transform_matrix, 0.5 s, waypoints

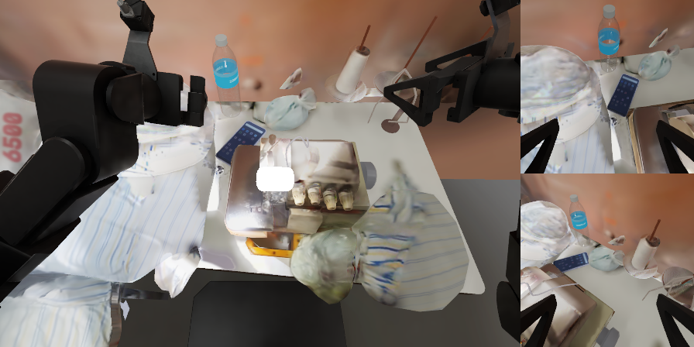R 519 -212 337, 71 50 -50, 57 -82 0, 99. L 517 168 305, 73 -13 -67, -17 -98 0, 99. Base. Camera 215 25 577, 49 0 -87, 0 -100 0
right matrix: 0.407 0.571 0.713 0.519 0.283 -0.821 0.496 -0.212 0.869 0.000 -0.495 0.337; gripper: 0.099
left matrix: 0.660 -0.175 0.730 0.517 -0.116 -0.985 -0.131 0.168 0.742 0.002 -0.670 0.305; gripper: 0.099
base: 0.000 0.000 0.000

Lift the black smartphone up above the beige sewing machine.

right matrix: 0.407 0.570 0.714 0.520 0.283 -0.821 0.495 -0.212 0.869 0.000 -0.496 0.337
left matrix: 0.665 -0.167 0.728 0.517 -0.111 -0.986 -0.124 0.168 0.738 0.002 -0.675 0.304
base: 0.024 0.000 -0.002
